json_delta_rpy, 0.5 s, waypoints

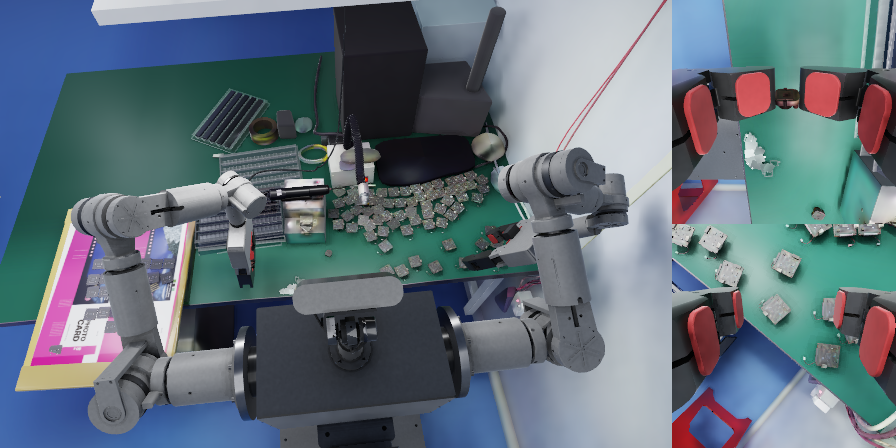R 368 -462 110, 33 27 -90, 63 -78 -1, 106. L 405 281 62, -3 10 -99, 100 -9 -4, 2. Camera -160 24 1284, 50 -3 -87, -10 -99 -2

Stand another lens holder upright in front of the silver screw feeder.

{"right": {"position": {"x": 0.1, "y": -0.3, "z": -0.1}}, "left": {"position": {"x": 1.0, "y": 1.4, "z": 0.0}, "rotation": {"roll": -4.2, "pitch": 4.0, "yaw": -58.5}, "grip": 0.00}}
